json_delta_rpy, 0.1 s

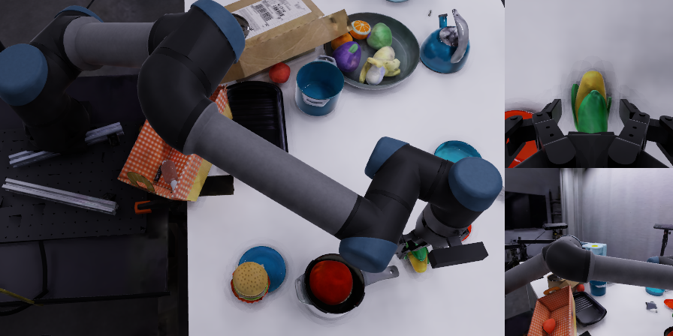R 800 -381 33, 1 -8 -100, -99 -10 0, 68. Camera 450 -618 926, 2 45 -89, 100 -6 -1

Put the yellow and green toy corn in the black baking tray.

{"arm": {"position": {"x": -0.2, "y": 0.0, "z": -0.9}}}
